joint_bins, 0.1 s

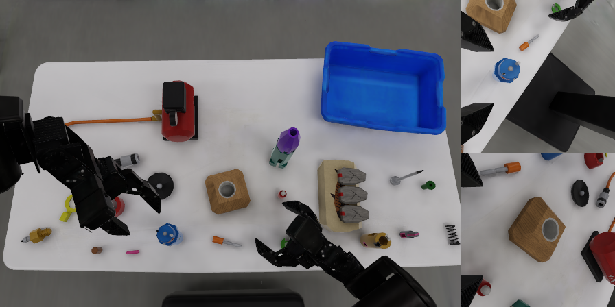R joints 10 -36 22 -125 -11 46 21, 354 -86 41, 45 55 -71, 78 -63 0, 104. L joints 67 133 40 -90 31 -35 -64, 347 184 195, -40 -33 -85, -59 81 -3, 67. Camera 302 -1 849, 27 1 -96, 0 -100 -1

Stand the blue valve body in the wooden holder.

128 128 128 128 128 128 128 255 134 137 130 138 127 124 126 163
